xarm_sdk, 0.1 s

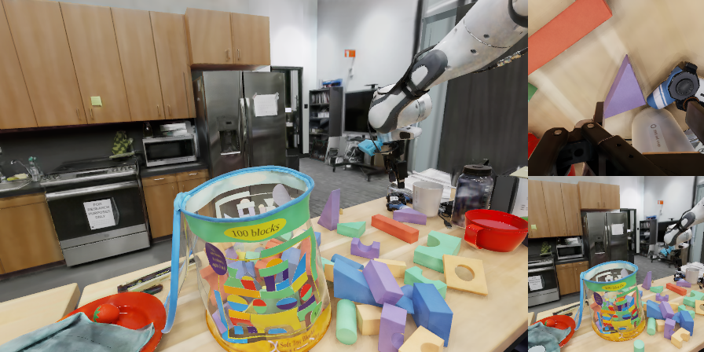R 546 -302 141, -12 -13 -98, 75 -67 0, 75. Camera 113 556 437, 80 -53 -27, -57 -82 -7
arm.set_servo_cartesian([545.7, -302.5, 141.2, -180.0, 10.0, 48.2])
arm.set_gripper_position(726)

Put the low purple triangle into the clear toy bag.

arm.set_servo_cartesian([538.3, -304.1, 98.0, -180.0, 10.0, 48.6])
arm.set_gripper_position(525)
